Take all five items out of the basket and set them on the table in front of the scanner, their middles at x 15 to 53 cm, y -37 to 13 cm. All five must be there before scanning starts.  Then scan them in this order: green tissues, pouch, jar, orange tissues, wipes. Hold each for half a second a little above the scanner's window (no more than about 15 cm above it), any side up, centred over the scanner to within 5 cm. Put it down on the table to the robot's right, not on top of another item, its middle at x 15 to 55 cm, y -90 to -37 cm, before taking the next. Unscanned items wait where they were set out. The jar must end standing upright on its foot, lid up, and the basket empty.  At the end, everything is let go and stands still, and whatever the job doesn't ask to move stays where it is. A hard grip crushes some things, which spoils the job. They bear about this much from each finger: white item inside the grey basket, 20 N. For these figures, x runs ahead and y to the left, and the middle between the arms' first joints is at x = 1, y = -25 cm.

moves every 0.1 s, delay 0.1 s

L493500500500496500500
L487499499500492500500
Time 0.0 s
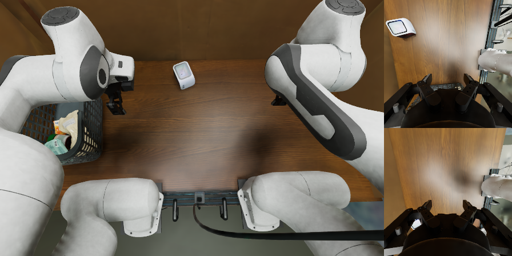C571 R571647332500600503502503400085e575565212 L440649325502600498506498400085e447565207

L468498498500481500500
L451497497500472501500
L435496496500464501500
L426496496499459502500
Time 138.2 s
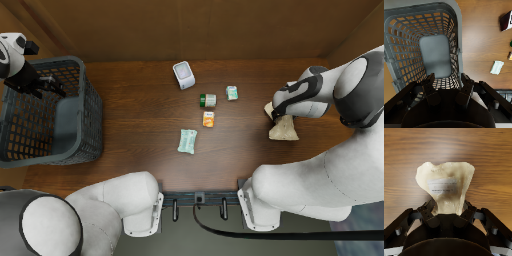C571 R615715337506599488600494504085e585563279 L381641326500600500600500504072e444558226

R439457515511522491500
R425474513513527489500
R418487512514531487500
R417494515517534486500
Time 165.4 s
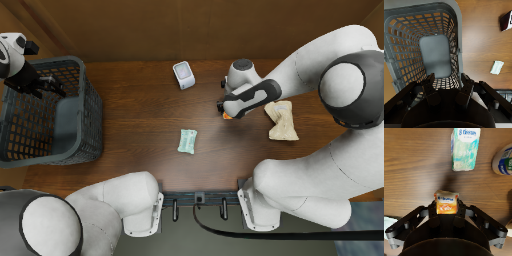C571 R547721346502599488600499505048e582568291 L381641326500600500600500504072e444558226

R499510502
R500506503501501502524
R500504502502501502524
R501504502502501501524e496500501
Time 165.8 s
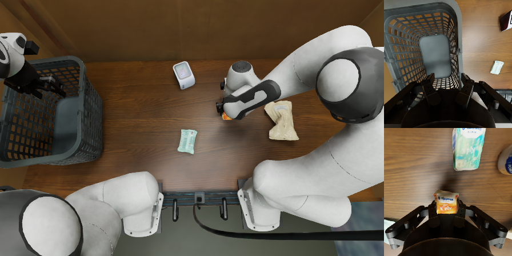C571 R546723346502599488600499505053e583570294 L381641326500600500600500504072e444558226

R501504501501501501515
R501503499501501501506
R500502499
hold
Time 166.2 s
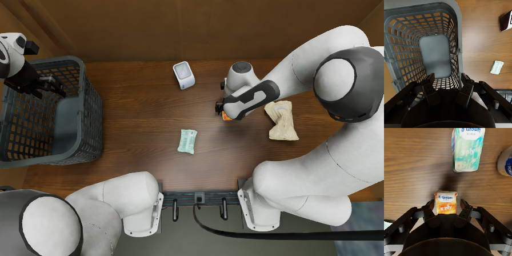C571 R547724347501599489600499505072e582570294 L381641326500600500600500504072e444558226

R500500497
R500500497
R499499497
R500499498
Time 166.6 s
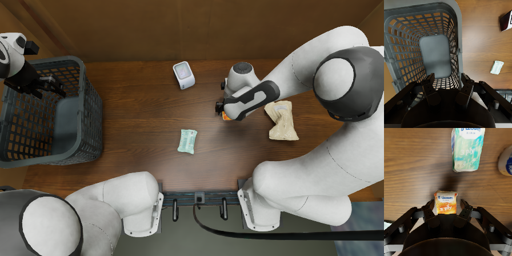C571 R547725346501599490600500504072e582570294 L381641326500600500600500504072e444558226

hold
hold
hold
R501498501
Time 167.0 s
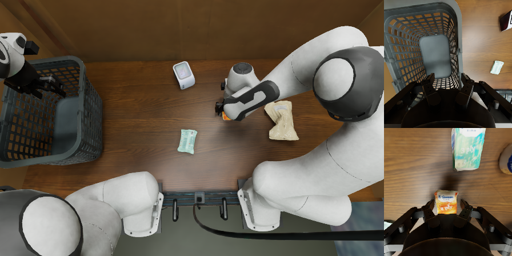C571 R546725346500599489600500503072e582570294 L381641326500600500600500504072e444558226

R501498501
R501498501
R501498501
R501498501
hold
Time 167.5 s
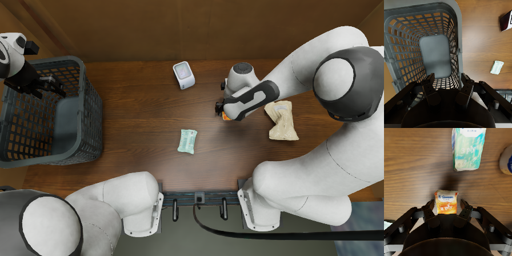C571 R546725346500599489600500504072e582570294 L381641326500600500600500504072e444558226

hold
hold
R500492500
R500484500
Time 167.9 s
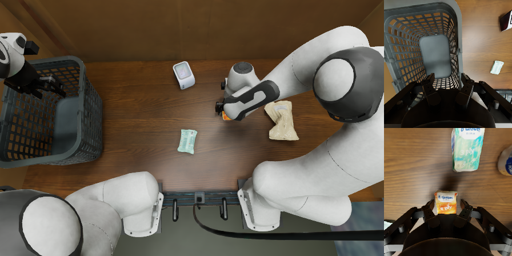C571 R547724346500599490600500504072e582570294 L381641326500600500600500504072e444558226

R496464499499501500513
R493447496499501499513
R481441484498501498510
R471442471498502496500
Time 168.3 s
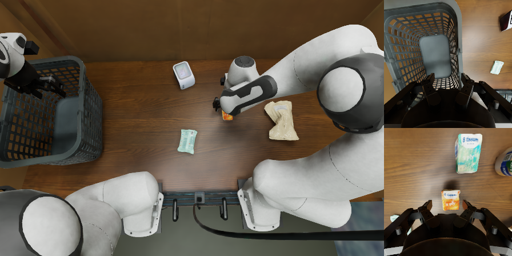C571 R543715348496599489600504502084e579566287 L381641326500600500600500504072e444558226

R456455456497503495500
R446467448496505495500
R441482445495506495500
R437493445495507496500
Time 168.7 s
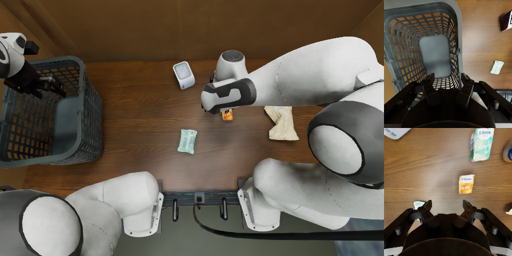C571 R529703339496599487600504499085e568559271 L381641326500600500600500504072e444558226

R436505448494508497500
R436513450494509498500
R444520458494509499500
R450524467494507501500
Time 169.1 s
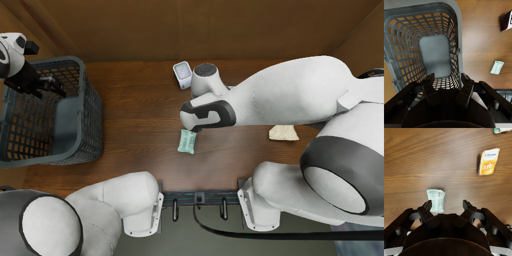C571 R508702321499599484600499493085e561559266 L381641326500600500600500504072e444558226

R460522479494506502500
R469519488494505503500
R479514496495504503500
R486509501497503502500
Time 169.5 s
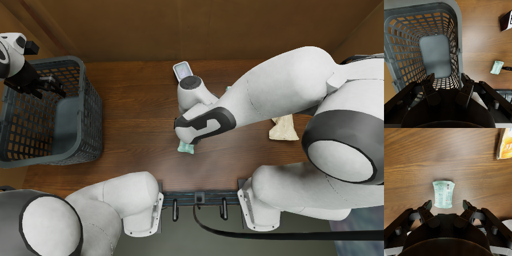C571 R498707313499598482599499489085e563561275 L381641326500600500600500504072e444558226

R490505503498503502500
R491503503
R491502503
R492502503
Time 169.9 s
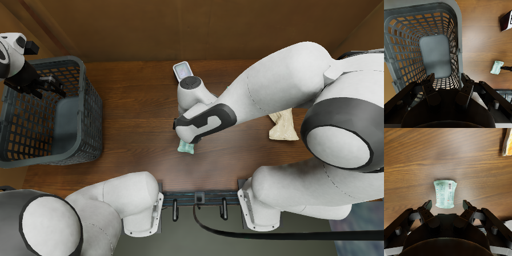C571 R497708313498598480599500488085e564562278 L381641326500600500600500504072e444558226

R493502502
R495502501
R497502501
hold
